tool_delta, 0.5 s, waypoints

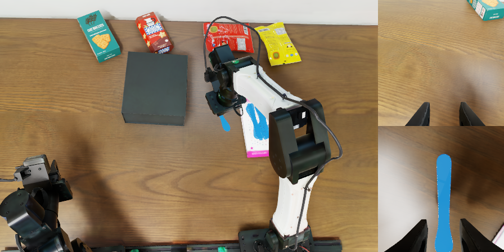R 160 890 382, -1 100 3, 92 0 39, 28. L -287 783 173, -20 46 86, 97 -1 23, 25. Camera 924, 6 94 34, 100 -7 0

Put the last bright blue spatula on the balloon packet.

R489500526500493500501 L500500500500500500501
